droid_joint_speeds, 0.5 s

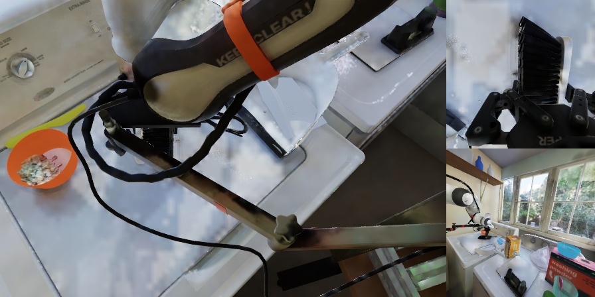R joints 48 41 10 -92 -2 138 68, 611 -389 30, 14 2 -99, 97 -20 13, 71. Camera 566 -62 533, -13 -44 -89, -96 28 0

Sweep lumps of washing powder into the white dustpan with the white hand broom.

[0.00, 0.03, -0.01, 0.00, 0.00, 0.03, 0.00, 0.62]
